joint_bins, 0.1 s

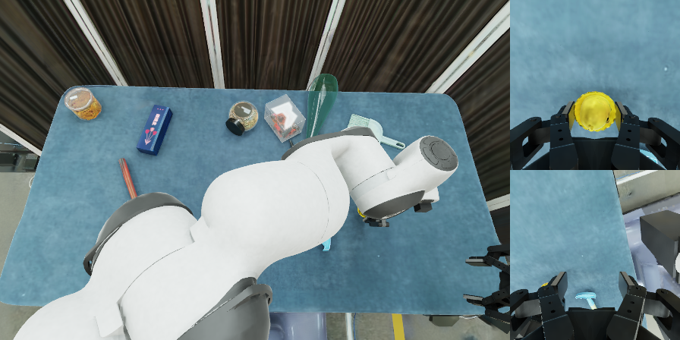R joints -21 -30 -18 -157 6 122 19, 288 -425 232, 6 25 -97, -97 24 0, 60. L joints -28 47 -27 -87 22 128 -20, 458 -288 69, -4 -2 -100, -100 -8 4, 45. Camera 240 13 813, 38 2 -93, 9 -100 2

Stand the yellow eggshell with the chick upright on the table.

128 128 128 128 128 128 128 181 127 131 129 129 128 130 127 15
